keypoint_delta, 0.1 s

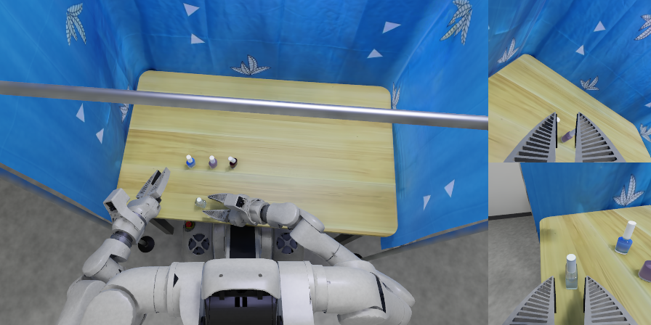R -122 1251 285, -77 59 24, 30 1 95, 44. L -255 1077 343, 27 42 86, 81 -59 3, 30. Camera 1299, 0 94 33, 100 0 0

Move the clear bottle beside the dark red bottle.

R495505504499500496501499504 L500500500504497500497503500
